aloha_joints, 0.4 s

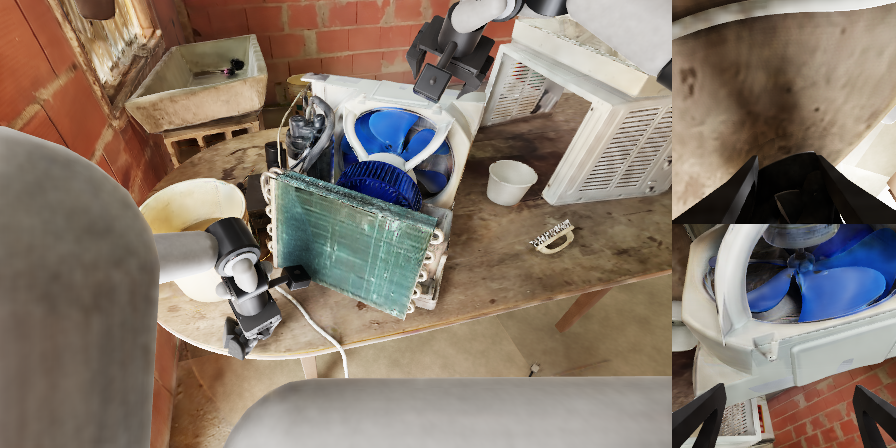R joints -61 34 -34 -87 -42 -28 -79, 655 -117 367, 48 3 -88, 43 86 26, 80. L joints -42 58 -71 -111 37 62 -12, 367 215 28, 0 -1 -100, -83 -56 1, 36. Torso joints 665. Base. Camera 60 59 612, 70 2 -71, 0 -100 -2
[-0.726, 1.005, -1.231, -1.943, 0.654, 1.089, -0.207, 0.40, -1.067, 0.587, -0.596, -1.526, -0.740, -0.492, -1.376, 0.89, 0.665, 0.000, 0.000, 0.000]

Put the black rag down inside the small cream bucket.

[-0.886, 1.177, -1.231, -2.142, 0.721, 1.100, -0.269, 0.00, -1.067, 0.587, -0.596, -1.526, -0.740, -0.492, -1.376, 0.90, 0.665, 0.000, 0.000, 0.000]
